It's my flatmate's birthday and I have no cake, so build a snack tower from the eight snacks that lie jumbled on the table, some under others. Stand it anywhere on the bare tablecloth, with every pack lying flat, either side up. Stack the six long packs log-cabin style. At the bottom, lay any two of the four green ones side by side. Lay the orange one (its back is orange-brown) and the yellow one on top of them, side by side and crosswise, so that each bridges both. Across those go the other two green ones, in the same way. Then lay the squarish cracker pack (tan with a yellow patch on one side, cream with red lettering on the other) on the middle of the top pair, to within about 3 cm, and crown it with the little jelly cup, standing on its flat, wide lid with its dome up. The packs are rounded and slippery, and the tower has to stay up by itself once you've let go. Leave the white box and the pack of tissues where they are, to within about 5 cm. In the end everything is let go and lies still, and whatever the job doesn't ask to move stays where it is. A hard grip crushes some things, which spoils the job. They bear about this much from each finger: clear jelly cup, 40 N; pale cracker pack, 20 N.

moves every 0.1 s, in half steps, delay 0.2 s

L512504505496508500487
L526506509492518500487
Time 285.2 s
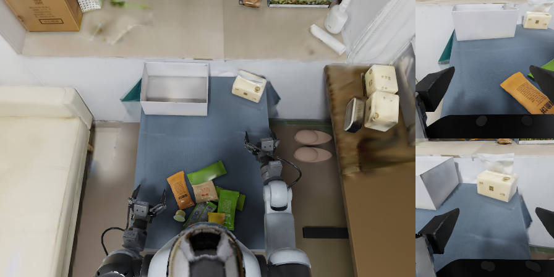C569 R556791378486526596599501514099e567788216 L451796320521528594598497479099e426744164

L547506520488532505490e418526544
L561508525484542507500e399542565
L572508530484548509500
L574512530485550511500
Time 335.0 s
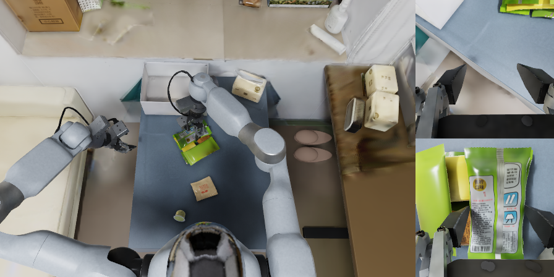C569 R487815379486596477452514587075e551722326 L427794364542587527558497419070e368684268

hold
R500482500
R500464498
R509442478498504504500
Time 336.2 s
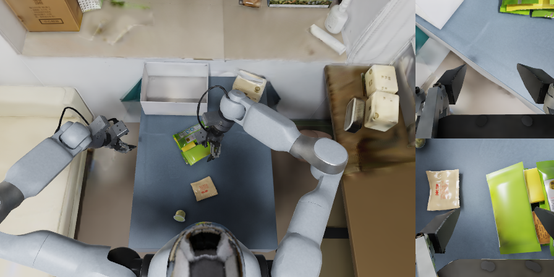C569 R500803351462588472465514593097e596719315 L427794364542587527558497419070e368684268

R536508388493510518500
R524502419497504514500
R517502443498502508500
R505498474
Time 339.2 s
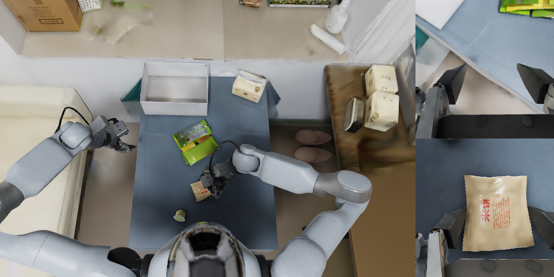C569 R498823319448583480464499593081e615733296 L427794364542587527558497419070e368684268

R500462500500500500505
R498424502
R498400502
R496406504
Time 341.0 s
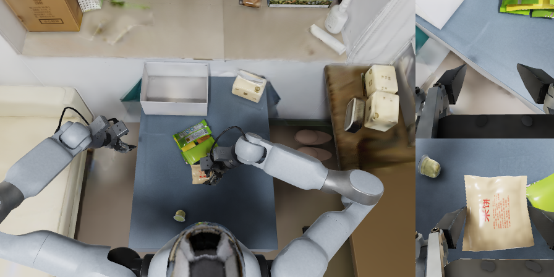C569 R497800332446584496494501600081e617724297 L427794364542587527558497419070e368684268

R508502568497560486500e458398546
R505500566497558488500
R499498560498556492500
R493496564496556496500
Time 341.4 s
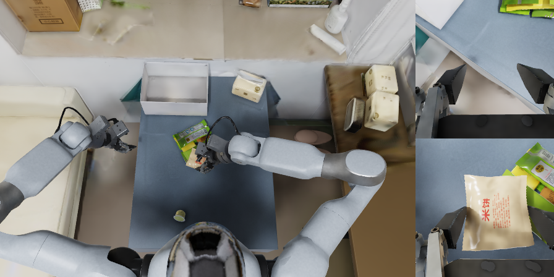C569 R495798346453587516536503593081e611704306 L427794364542587527558497419070e368684268

R488490569496556498500e448486537
R488492577496556498500e438472541
R494496580498552494500
R498522572498540496500
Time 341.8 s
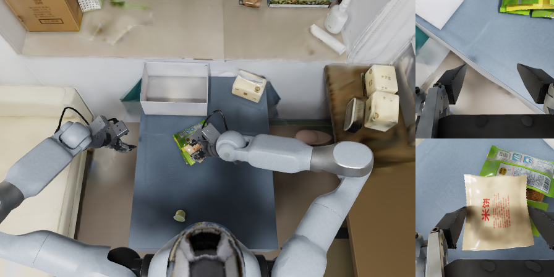C569 R494797358464589529571505570081e603703312 L427794364542587527558497419070e368684268

R493540562500530500500
R500556534498518498500e463512520
R501558514498506498500e471506514
R504546506
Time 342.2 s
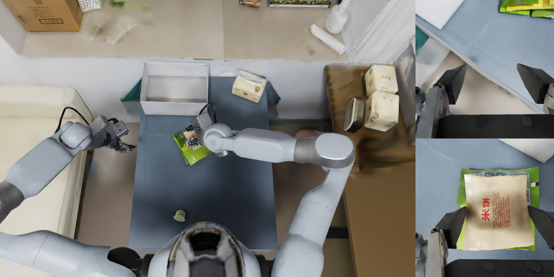C569 R493802371474590536587505550081e593703318 L427794364542587527558497419070e368684268

R506534504
R500518500500500500514
R500508500500500500514
R500504502502500500511e492484504
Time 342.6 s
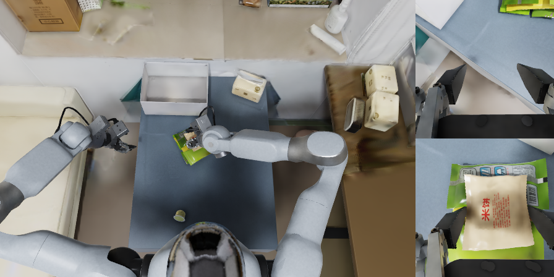C569 R493809372475590536587505549082e590705320 L427794364542587527558497419070e368684268

R500504502e492484504
hold
hold
hold
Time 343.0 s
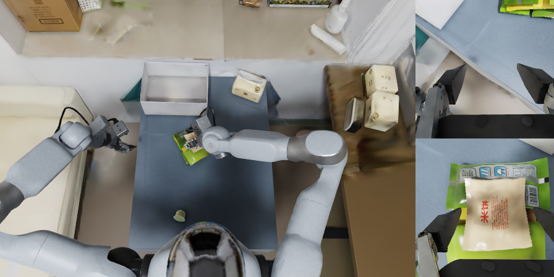C569 R493810372475590537587504549094e589703320 L427794364542587527558497419070e368684268

hold
hold
hold
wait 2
R500480500
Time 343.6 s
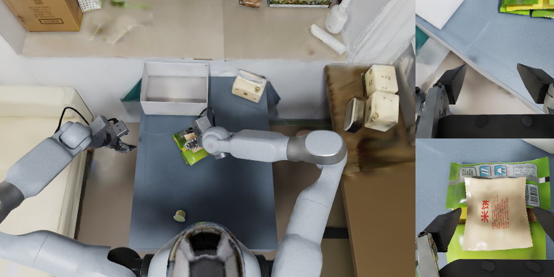C569 R493810372475590537587504549094e589703320 L427794364542587527558497419070e368684268

R500462500
R497446482500484500500
R492440462500468500500
R489454443500452498495e517438485
R484472433500444498495e509438485
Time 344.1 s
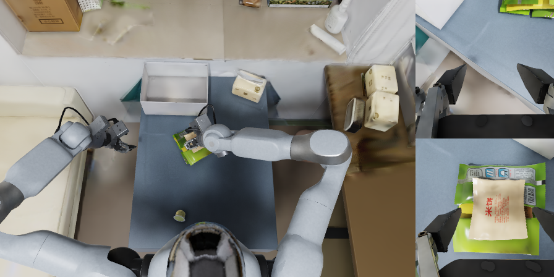C569 R492803369473590534583504555094e591698319 L427794364542587527558497419070e368684268

R494490430500440494490
R494496432498440496490
R495498436498440496490
R495500440500442496490e476446499
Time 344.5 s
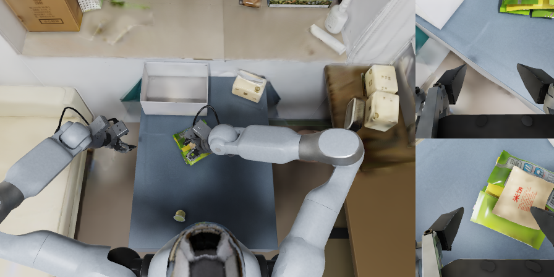C569 R488797356463591520554503584087e593688317 L427794364542587527558497419070e368684268

R493502442500442496490e460436502
R495502446502440496490
R497504450502440496490
R495504452502440496493e452464507
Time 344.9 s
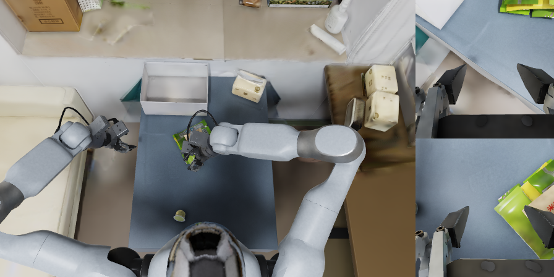C569 R486797342459591502512503599074e589680316 L427794364542587527558497419070e368684268

R493504452502440496500e450472509
R496506454504442496500
R491504450504442498500
R489504447502440498500
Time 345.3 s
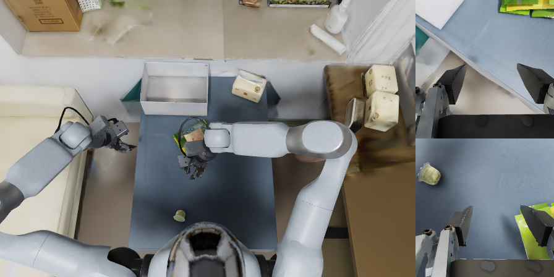C569 R484798331464592486468502595066e580674318 L427794364542587527558497419070e368684268

R489504447502440498500e471520516
R489506448504440500500e479530517
R481504437502440502500
R480504433502440500500
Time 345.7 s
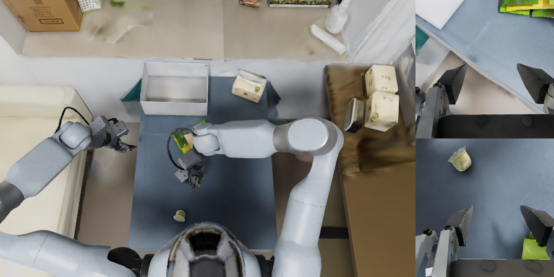C569 R483799320475593474431502572066e571674320 L427794364542587527558497419070e368684268

R482504433502444500500e467532516
R485502435502450502500e481544517
R481502441498464504500
R486500455500474502500
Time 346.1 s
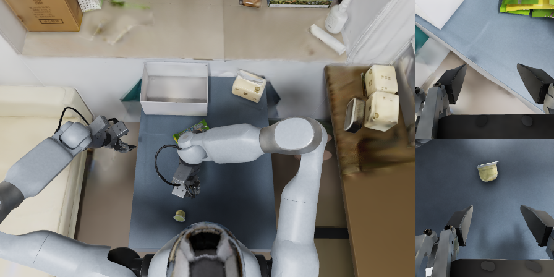C569 R481800307488594468408501538066e564678323 L427794364542587527558497419070e368684268

R493500478500488500500e498526506
R497498490e508526506
R496500498
R496498502
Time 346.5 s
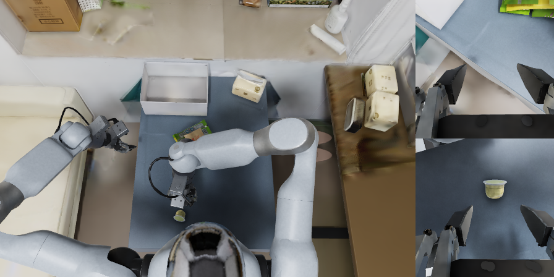C569 R479801299493594466403501523066e562682324 L427794364542587527558497419070e368684268

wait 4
R498520494
R495542486
R497564474e499574514
R496574470e503594514
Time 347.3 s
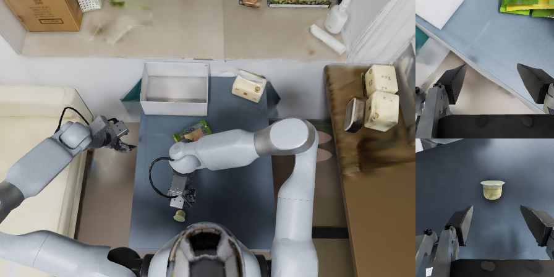C569 R478803299492594466403500524066e562686325 L427794364542587527558497419070e368684268

R492566468
R491554476
R495540484e504558502
R499530488e514560499
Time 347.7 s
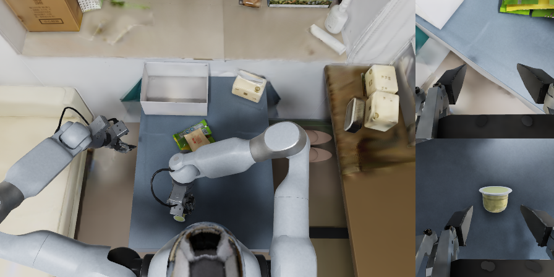C569 R477816294492594466403500524066e562700327 L427794364542587527558497419070e368684268

R495512490498502500492
R496502496500502500492
R498498500500502500484
R500498498500500500484
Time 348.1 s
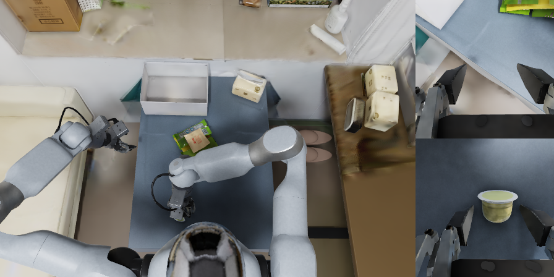C569 R477821292492594466403501524062e562708327 L427794364542587527558497419070e368684268

R500498498500500502484
R500498498500500502484
R500500500500500500484
R500500500500500500484
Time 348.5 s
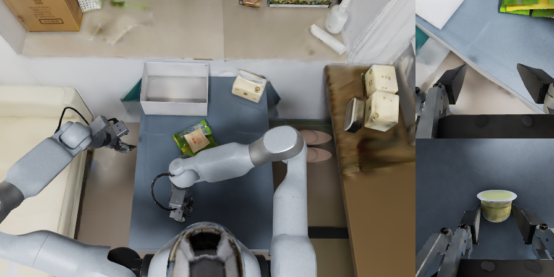C569 R476821293492594466403500525042e562708327 L427794364542587527558497419070e368684268

R500500500500500500484
R500500500500500500484
R500500500500500500492
R500500500500500500492
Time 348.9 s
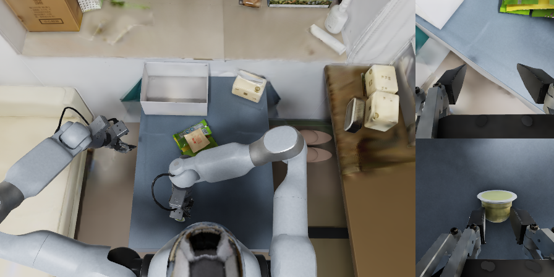C569 R477821292492594466403500525031e563708327 L427794364542587527558497419070e368684268

R500480500500500500492
R500458500
R498442500e524494497
R498440500e528502497
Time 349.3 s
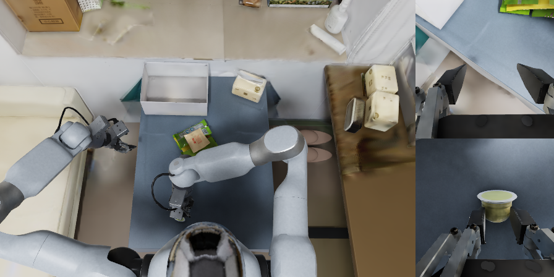C569 R477818292492594466403501525031e563707327 L427794364542587527558497419070e368684268

R496462496
R496486496
hold
hold
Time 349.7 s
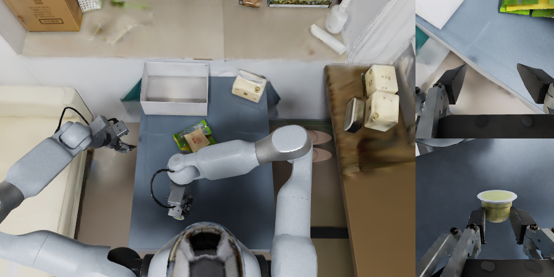C569 R476809293492594467403500525031e567706327 L427794364542587527558497419070e368684268

hold
R513500513500510500490
R524500531500520500490
R535500550500540500490
R539500560500552498490e589522475
R543502562502558498490e592526469
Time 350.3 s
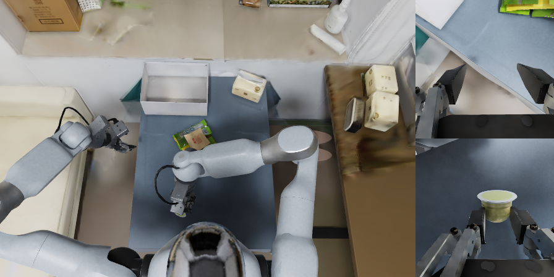C569 R479809297488594468406500535031e573706325 L427794364542587527558497419070e368684268

R539502554500558500490
R539500550500554500490
R537500552500548500490
R531512546500540500490
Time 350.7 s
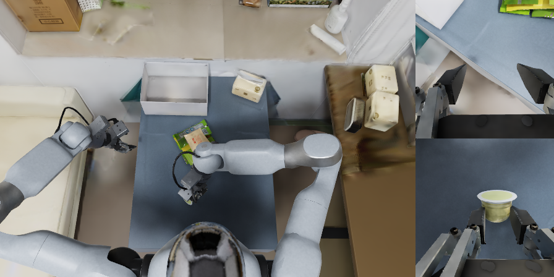C569 R488810310478594476428501570031e589710320 L427794364542587527558497419070e368684268

R530526544500534500490
R519540525500520500490
R511548515500508500490e498506500
R504542502e488496507
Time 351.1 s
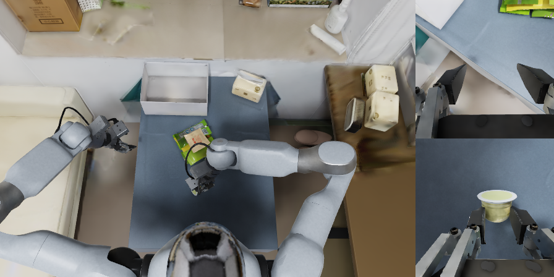C569 R494813319472594483449501586031e598713315 L427794364542587527558497419070e368684268

R506532502
R502516502500500500526
R502510500500500500526
R502506502500500500521e494488504
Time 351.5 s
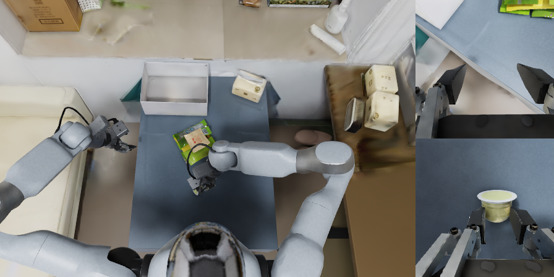C569 R495819320472594483451501587033e598713315 L427794364542587527558497419070e368684268

R502504502500500500507e494488504
R502502502
hold
hold
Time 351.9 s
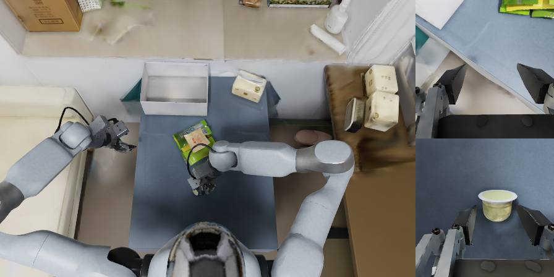C569 R495820320471594483451501587056e597712316 L427794364542587527558497419070e368684268

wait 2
R502484502
R504468504
R508448506495500510500
R510438505489500521500
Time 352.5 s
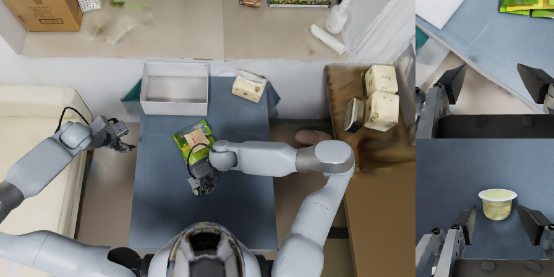C569 R495819320472594483451501587056e599712315 L427794364542587527558497419070e368684268

R523446517482500535509e571496450
R529456520476500545509
R546484536472504546507
R548502536472504546500
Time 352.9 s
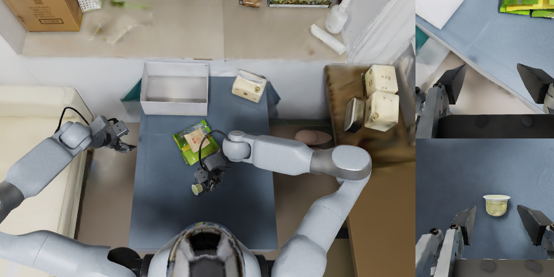C569 R497807321455585472448500586060e608710309 L427794364542587527558497419070e368684268

R548520536476506539500
R546526534478506535500
R533522526485504525500
R527520525491504515500
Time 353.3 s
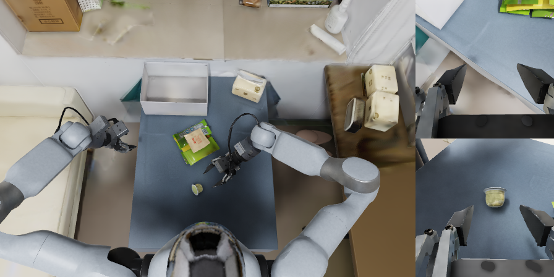C569 R505806325431560459449500586065e615718301 L427794364542587527558497419070e368684268

R511506513494500508500
R504504508
hold
hold
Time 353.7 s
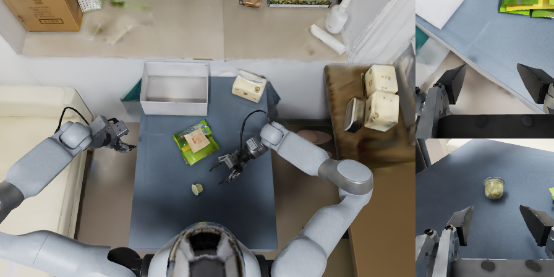C569 R510809329425550456450501586065e614724301 L427794364542587527558497419070e368684268

hold
R483510487500506500500
R469520476500510500500
R454532456500514500500
R443538453498518500500
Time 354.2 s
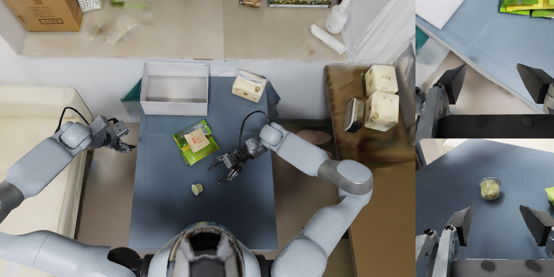C569 R507810329424550459453500588065e614725300 L427794364542587527558497419070e368684268

R447534453498510502500
R454530462
R467522478
R477516483
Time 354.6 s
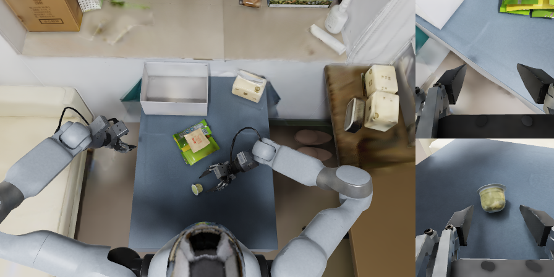C569 R497817322420549467461499592065e615729298 L427794364542587527558497419070e368684268

R489510491498500498492
R496504494498500498492e500510496
R500502498500500500484e502508494
R502500500500500500484
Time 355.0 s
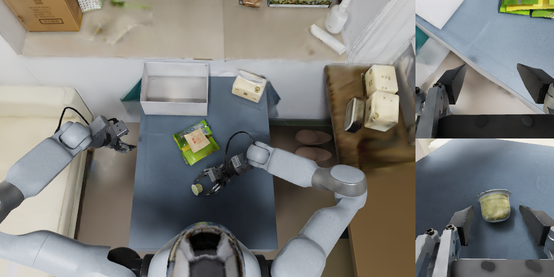C569 R493819320420549466461500592061e613731299 L427794364542587527558497419070e368684268

R502500500500500500484
R502500500500500500484
R502500500500500500484
R502500500500500500484
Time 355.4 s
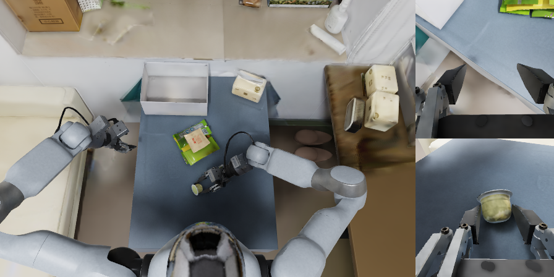C569 R493819319420549466461500592041e613732299 L427794364542587527558497419070e368684268

R500500500500500500484
R500500500500500500484
R500500500500500500492
R500500500500500500492
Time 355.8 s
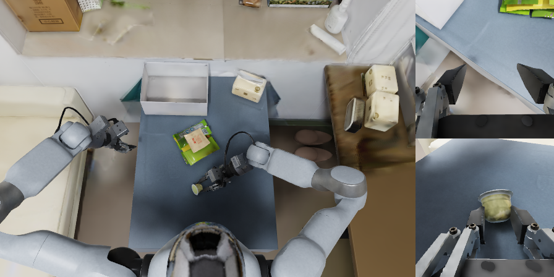C569 R493819320420549466461500592032e613732299 L427794364542587527558497419070e368684268

R500480500500500500492
R500460500
R498420500
R496396500
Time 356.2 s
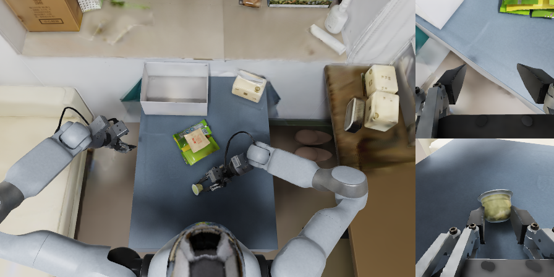C569 R493818319420550466461501592032e614730298 L427794364542587527558497419070e368684268

R494402500
R494422498e519482485
R498460496e511498487
R496482500
